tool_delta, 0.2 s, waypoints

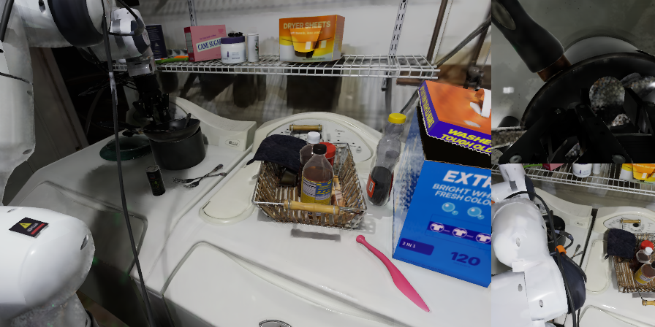R -330 322 867, 6 100 -6, 52 2 85, 36. Camera 463, -3 51 86, 100 6 0

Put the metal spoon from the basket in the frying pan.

R505508515495499502464
